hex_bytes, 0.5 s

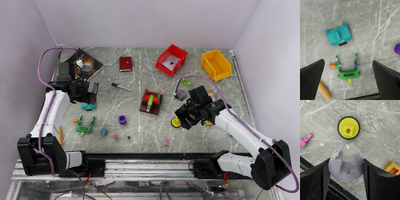R 200 855 407, -35 87 33, 70 1 72, 56. L -275 802 495, 14 82 55, 97 0 -25, 90. Camera 953, 3 85 52, 100 -3 0

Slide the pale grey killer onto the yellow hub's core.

7677FD90F7F780B803D7C80080080080080080002C
